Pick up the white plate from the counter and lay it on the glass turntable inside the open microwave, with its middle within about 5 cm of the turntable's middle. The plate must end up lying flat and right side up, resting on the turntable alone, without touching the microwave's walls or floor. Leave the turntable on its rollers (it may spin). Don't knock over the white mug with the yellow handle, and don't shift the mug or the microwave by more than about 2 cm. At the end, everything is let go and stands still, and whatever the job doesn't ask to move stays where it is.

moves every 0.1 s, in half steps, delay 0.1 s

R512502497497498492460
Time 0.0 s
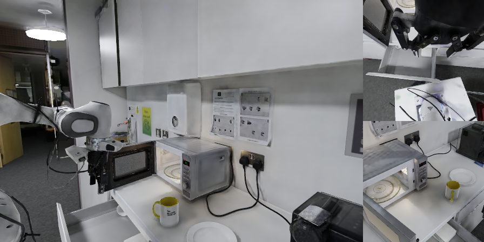C508 R416596436489599499432493573088e337517353

R523506492493498487460
R549510485486494473460
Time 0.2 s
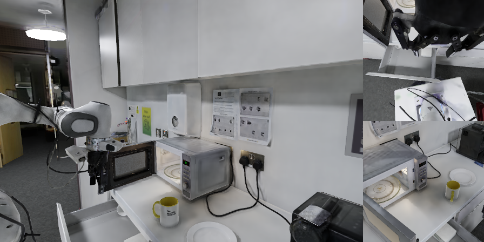C508 R417596435491600499432495573075e337517353

R566514480480494462463
R578520477478492456472
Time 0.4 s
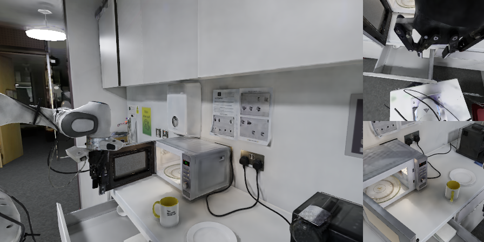C508 R421597434498600494430503571056e337517354

R584522472476492452482
R586522472478492452492
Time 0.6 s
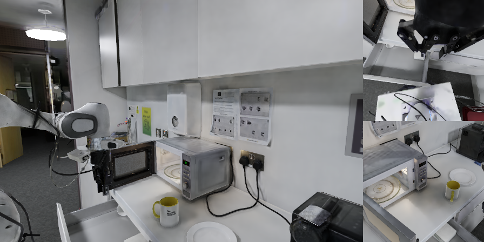C508 R427598433510599489429515569038e336517355

R588522472478490452500
R590524474478488454500
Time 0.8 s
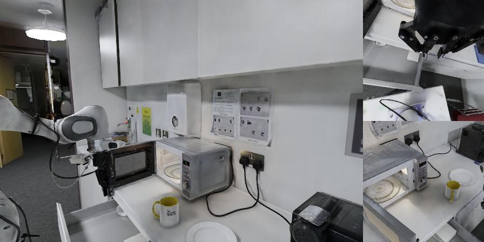C508 R433600431522596484430527565038e335516357

R592524474478486454500
R594528475480484454500
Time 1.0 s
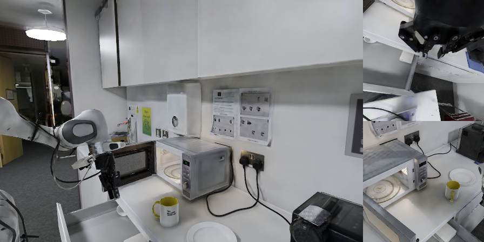C508 R440601429534592479431539561038e334516360

R594530477480482456500
R595532479480478458500
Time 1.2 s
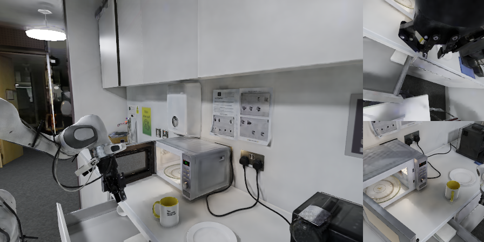C508 R447603427545586476433550555038e334515363

R595534481480476460500
R567526488487482471500
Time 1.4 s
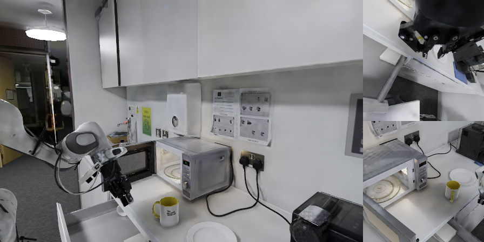C508 R455605426556579475436560548038e334514368

R566530492488482475500
R574528495487478473500
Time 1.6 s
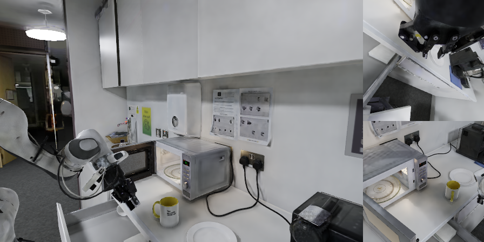C508 R459607425562574475438566543038e335513372

R562524496490480479500
R566534496490478481500
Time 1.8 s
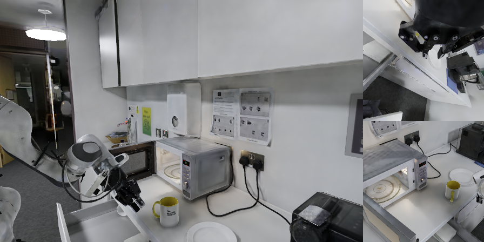C508 R466609424570568477441573535038e338511377

R572536497490474481500
R564528502492478483500
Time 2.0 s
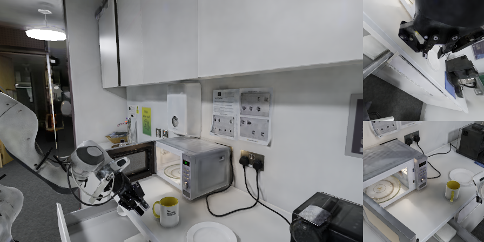C508 R469611423574564479443576530038e340510380

R573534505493476485500
R583534512491470485500
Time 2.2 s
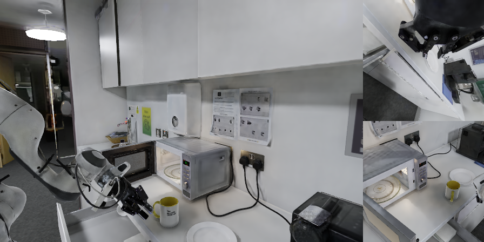C508 R473613422578560481445580525038e345509384

R574530513493474487500
R576536513495474490500
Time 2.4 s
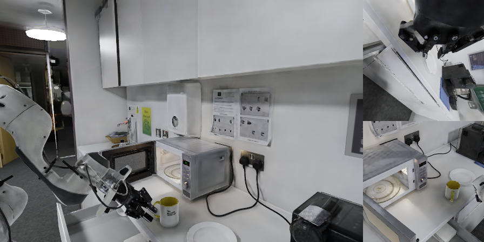C508 R478615422582555486447583517038e351508386

R574536515495474492500
R572532514495474492500
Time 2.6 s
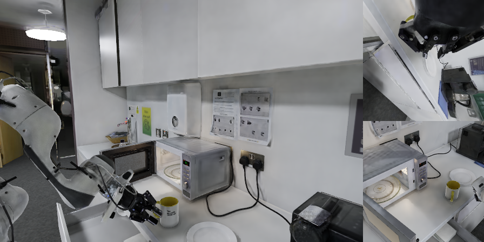C508 R483618423584553490448585512038e357507388

R557524507498482496500
R551520505498486496500
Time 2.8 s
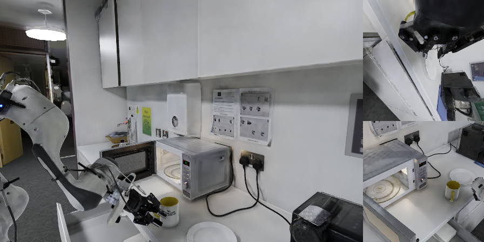C508 R487620423585552495449586507038e363507389

R545516504497486494500
R542512502497486494500
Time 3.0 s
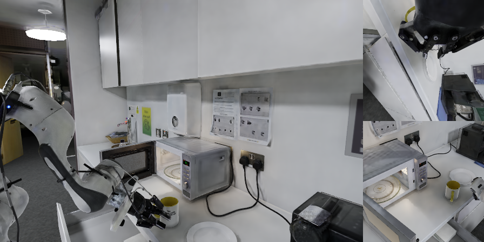C508 R489622424586551497449586504038e367507389

R538510501497488494500
R536508501499492494500
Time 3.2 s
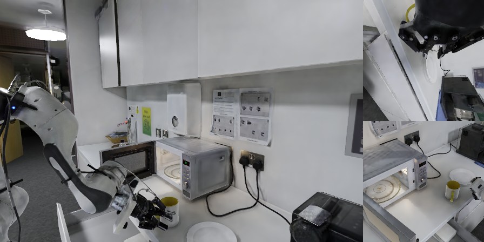C508 R491623424586550500450586501038e369507390

R534506501499492494500
R532504501499492494500
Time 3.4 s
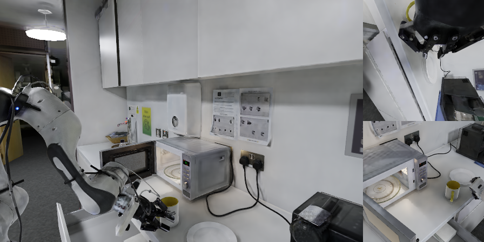C508 R493624424587550501450587500038e372508390

R530504501499492494500
R528502501499494494500
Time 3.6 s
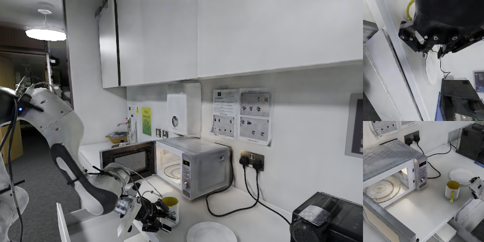C508 R494624424587549503451587498038e373508390

R522500500
R516498501
